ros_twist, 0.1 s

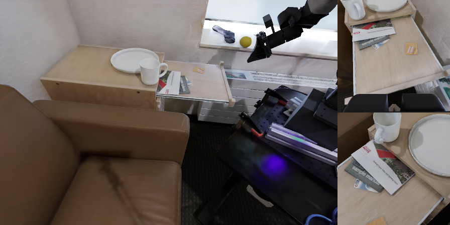R 334 -152 120, 68 36 -64, 44 -90 -3, 0. Camera 111 636 474, 47 -52 -71, -70 -71 6

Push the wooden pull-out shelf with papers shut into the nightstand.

twist: {linear: {x: 0.005, y: -0.051, z: -0.137}, angular: {x: 0.01, y: -0.01, z: 0.23}}
gripper: {position: 0.000}
